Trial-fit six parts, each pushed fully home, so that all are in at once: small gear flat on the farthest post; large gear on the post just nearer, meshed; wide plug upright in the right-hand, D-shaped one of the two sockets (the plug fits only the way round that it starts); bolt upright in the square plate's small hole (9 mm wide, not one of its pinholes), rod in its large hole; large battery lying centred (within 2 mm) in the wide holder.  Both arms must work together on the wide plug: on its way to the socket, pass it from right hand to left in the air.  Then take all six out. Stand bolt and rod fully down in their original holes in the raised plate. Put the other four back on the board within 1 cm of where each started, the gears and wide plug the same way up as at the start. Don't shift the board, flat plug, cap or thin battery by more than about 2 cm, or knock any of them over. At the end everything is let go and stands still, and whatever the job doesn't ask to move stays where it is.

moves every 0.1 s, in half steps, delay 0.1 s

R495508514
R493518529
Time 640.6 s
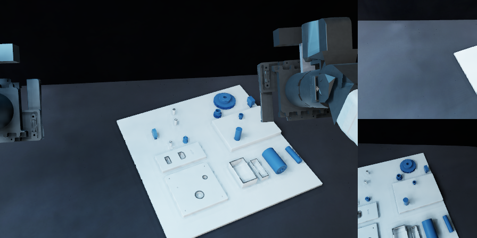C546 R552623373491568572599499512074 L430625361495570571600499508074

R484534552497498501494
R478552572496498499494
R478552565493498500500
R477550566494498498496
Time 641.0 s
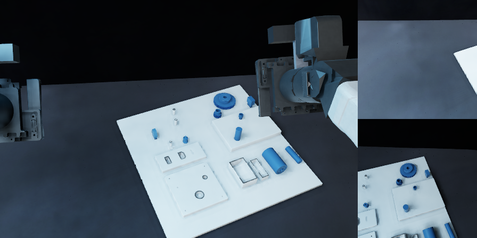C546 R550626379491569572599499513067 L430625361495570571600499508074

R478544572497498501494
R474546584
R475556587497498501500
R473562583496498499494
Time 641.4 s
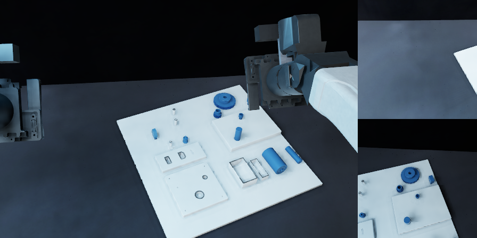C546 R548632389490570571599499515064 L430625361495570571600499508074

R472560585496498499495
R477544559
R477546559
R477552562496500499500
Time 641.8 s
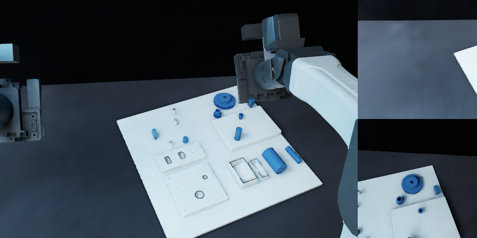C546 R544639401489571570599499516058 L430625361495570571600499508074

R474562577
R481558557493500500500
R482564551491500499492
R480564551491500499492
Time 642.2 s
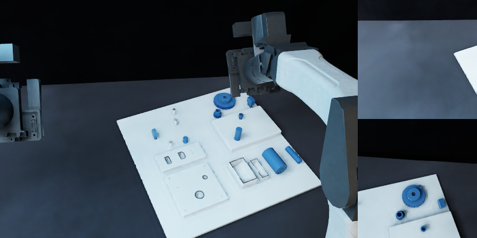C546 R542644411488570570599499517056 L430625361495570571600499508074

R477566562493500500500
R480566544491500499500
R483568529491500499500
R485564522491500499500
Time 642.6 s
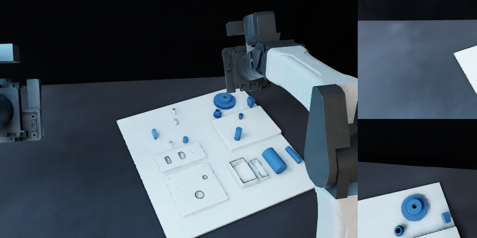C546 R539649419488571570598499517051 L430625361495570571600499508074

R486560524493500500500
R486558524493500500500
R488558518493500500500
R489550512493500500500
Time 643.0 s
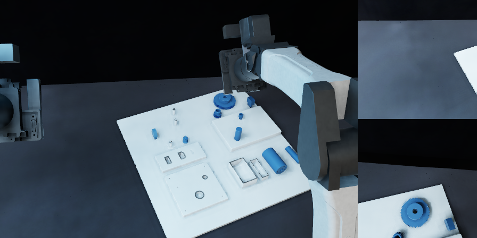C546 R539653423488571569598499518051 L430625361495570571600499508074

R489548509493500500500
R489548509493500500500
R488552511493500500500
R487556508491500499500
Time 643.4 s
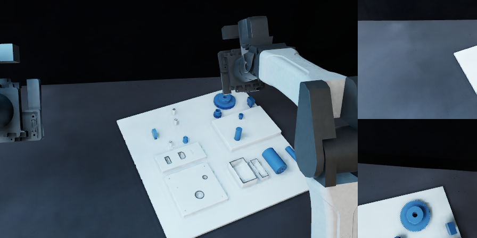C546 R538655424488571569598499518051 L430625361495570571600499508074

R488554507491500499500
R489548502491500499500
R490542500493500500500
R493540500493500500500
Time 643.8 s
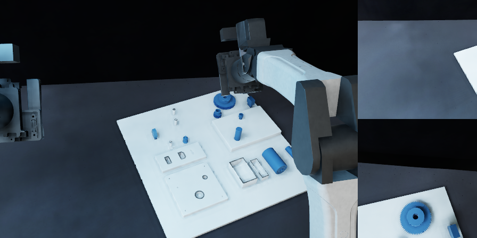C546 R538657425488572569598499518051 L430625361495570571600499508074

R493540500493500500500
R491540499493500500500
R492538497493500500500
R495526497
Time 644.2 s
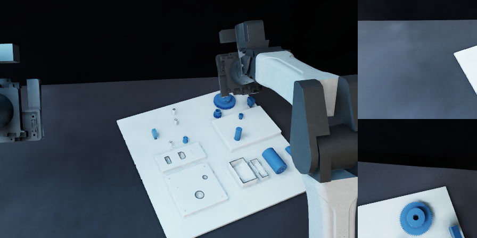C546 R537659426488572568598499518051 L430625361495570571600499508074

R497512498
hold
hold
hold
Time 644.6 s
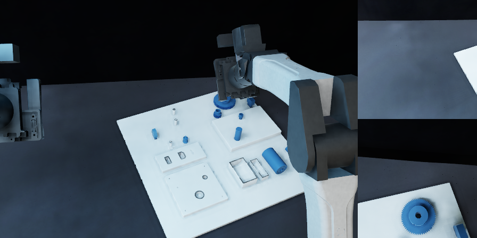C546 R537662425488574567598500518051 L430625361495570571600499508074

R501504513
R500510524
R501518542
R501526542498502499500
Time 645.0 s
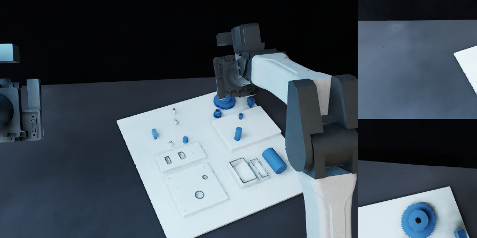C546 R536662428488573568598500518051 L430625361495570571600499508074

R504524529
R507528514494502498500
R509528508494502498500
R508528506494502498500
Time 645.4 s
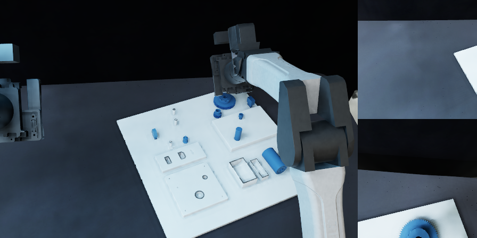C546 R535665435487572569598500518051 L430625361495570571600499508074

R509528504494502498500
R509522504494502498500
R508518506
R508516506
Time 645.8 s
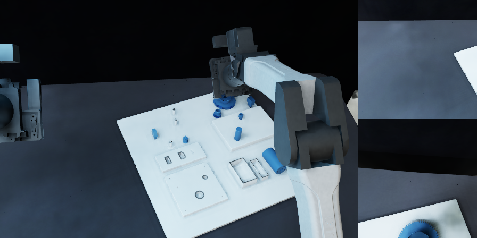C546 R535669436487572568598500518051 L430625361495570571600499508074

R509518504
R509520501
R510516500
R510510500
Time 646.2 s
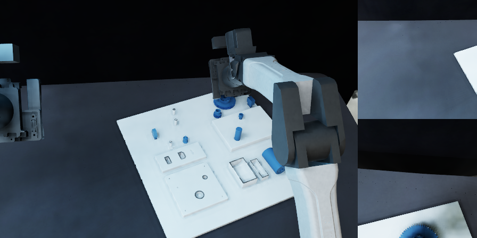C546 R534671437488573567598500518051 L430625361495570571600499508074

R510504500
R510504500
R510504500
R510506500
R508506498
R506506495
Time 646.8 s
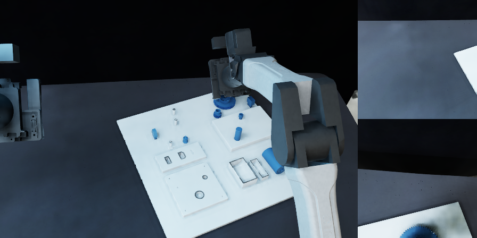C546 R534671437488573568598500518051 L430625361495570571600499508074

R506506495
R506504495
R506504495
R506504495
R505504496
R504502498
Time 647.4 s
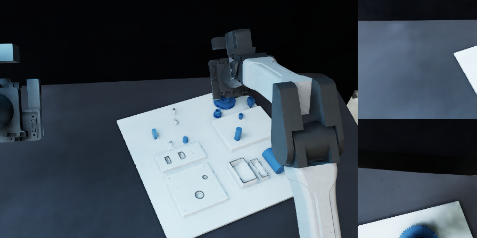C546 R534671437488573567598500518051 L430625361495570571600499508074

R504502498
hold
hold
R502500501501500498460
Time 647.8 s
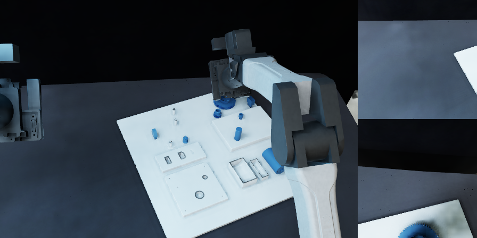C546 R535672437488574566598500518051 L430625361495570571600499508074

R502500501501500498460
R500500500500500500463
R500500500500500500470
R500500500500500500470
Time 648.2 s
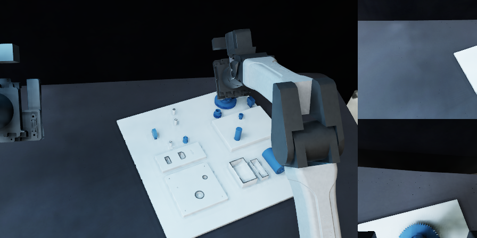C546 R535672437489574567598500517030 L430625361495570571600499508074

R500500500500500500471
R498494499
R494488498500498500490
R496478499
R496466499
R496442499
R496424499
